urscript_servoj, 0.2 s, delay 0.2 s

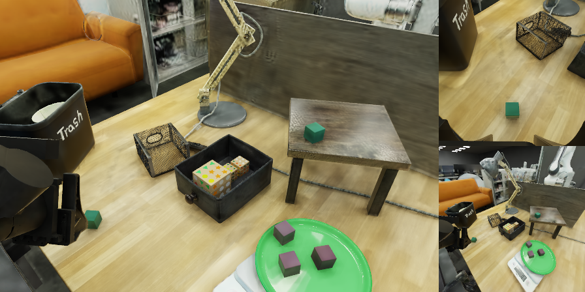R joints -26 73 8 10 -42 -44, 222 -6 72, 68 42 -60, 53 -85 0, 55. Camera 143 -405 468, 61 51 -60, 63 -78 -2
servoj([-0.4531, 1.2663, 0.1430, 0.1697, -0.7402, -0.7603])
rq_move(66)

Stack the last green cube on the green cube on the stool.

servoj([-0.3177, 1.5848, 0.1428, 0.5676, -0.6706, -0.6465])
